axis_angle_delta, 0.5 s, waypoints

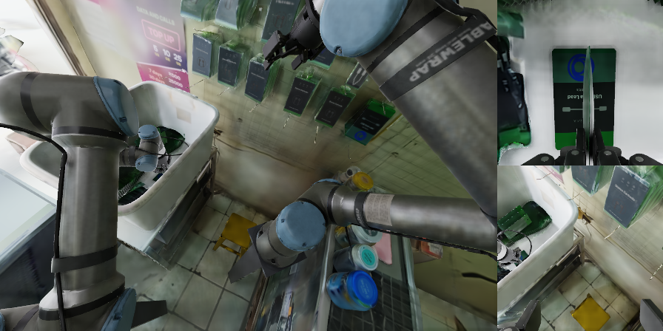R 370 -353 435, 48 3 -88, 2 -100 -2, 88. L 590 22 -251, 5 -5 -100, 68 -73 7, 9. Camera -59 -40 663, 49 -36 -80, -37 -91 19

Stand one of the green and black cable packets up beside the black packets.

left position: -1.9 2.1 -0.1; rotation: 0.72 0.66 -0.21 1.7; gripper: 0.0
